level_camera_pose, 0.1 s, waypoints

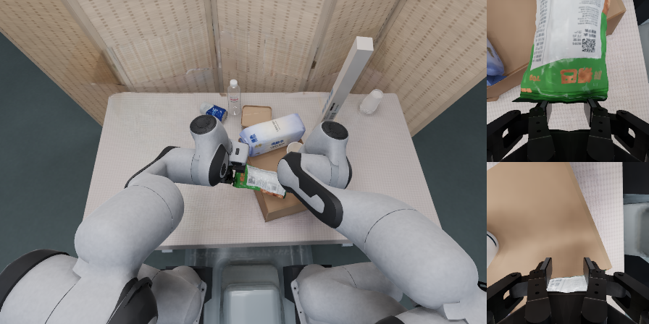R 163 871 293, -19 98 -10, -16 -13 -98, 40. L -44 870 332, 18 98 -3, -18 0 -98, 40. Camera 1062, -1 92 40, 100 1 0
R541718323481598490484487402040 L489718333518598497482500402040

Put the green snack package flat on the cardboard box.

R550719325482598491490489401040 L505720327521598498489500401040
